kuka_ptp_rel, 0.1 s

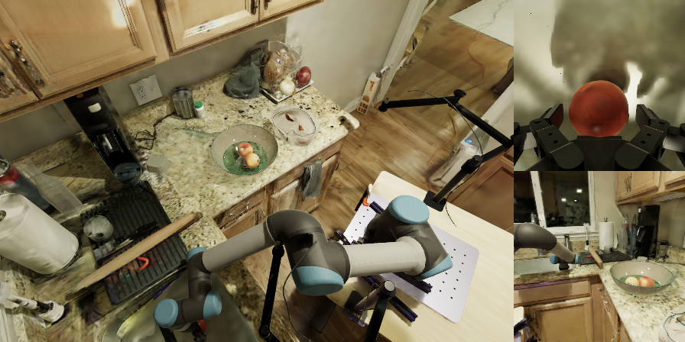R joints -131 -20 55 -114 -88 -25, 408 675 -203, -13 -12 -98, 95 -29 -10, 85. Camera 131 668 1017, 36 -47 -81, -80 -60 0

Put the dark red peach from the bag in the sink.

GRIP(85.0)
